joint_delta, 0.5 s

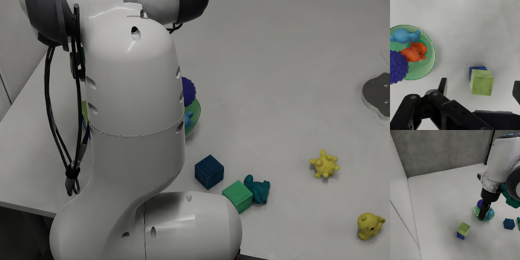R joints 16 17 11 -125 -5 141 -3, 495 259 252, 0 1 -100, -57 82 1, 88. Camera -326 -140 1115, 63 14 -76, 22 -98 0

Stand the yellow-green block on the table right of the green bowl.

R543645491624463517545500
